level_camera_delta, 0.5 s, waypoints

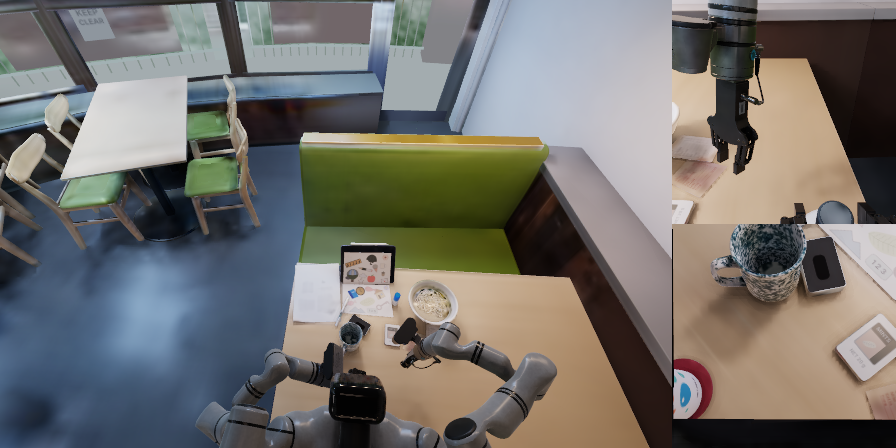R 288 1173 351, -13 98 12, 69 0 72, 33. L 125 1091 239, 82 57 -5, -7 1 -100, 49. Camera 1288, 2 76 65, 100 -2 0

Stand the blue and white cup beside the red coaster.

R500500500500500500501 L461484516499497504486
